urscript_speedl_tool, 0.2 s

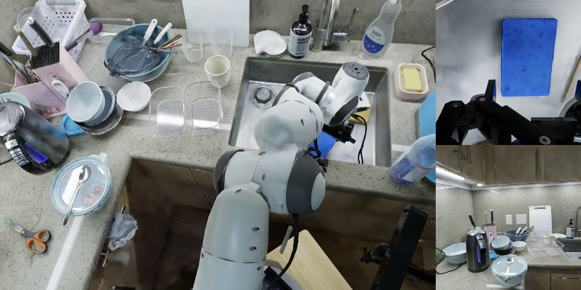R 279 1043 532, -4 100 -4, -80 -1 60, 88. Camera 964, -10 89 43, 99 11 0

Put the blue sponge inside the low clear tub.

speedl(in_tool([0.009, -0.011, 0.081, 0.01, 0.15, 0.00]), a=5)
rq_move(1)
